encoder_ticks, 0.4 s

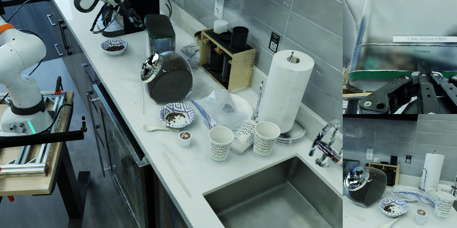R joints -38 -45 82 -140 49 160 4, 471 345 220, 65 7 -76, -11 99 0, 1. Camera 506 -1091 921, 5 76 -65, 100 -6 0
1615,1534,2980,450,2604,3869,2093,1

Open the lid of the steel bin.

1563,1539,2920,559,2538,3766,2094,0
